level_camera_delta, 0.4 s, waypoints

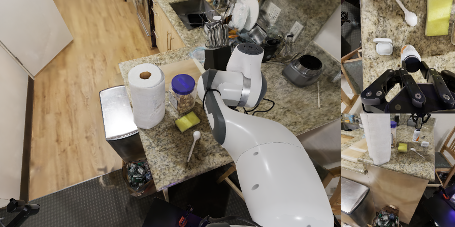R 225 656 410, 1 100 2, -47 -1 89, 37. Camera 804, 0 85 53, 100 0 0

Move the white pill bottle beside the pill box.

R545505523498512501463
